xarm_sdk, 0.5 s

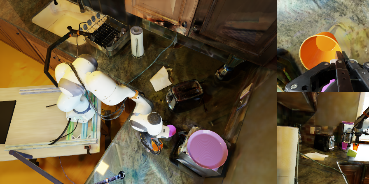R 499 -285 91, 6 -11 -99, -50 86 -12, 4. Camera 388 -532 1287, 2 46 -89, 100 -6 -1
arm.set_servo_cartesian([499.4, -284.7, 90.6, -173.0, -0.3, -149.5])
arm.set_gripper_position(39)

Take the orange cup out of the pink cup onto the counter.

arm.set_servo_cartesian([504.5, -289.1, 89.3, -172.1, -0.3, -149.6])
arm.set_gripper_position(390)
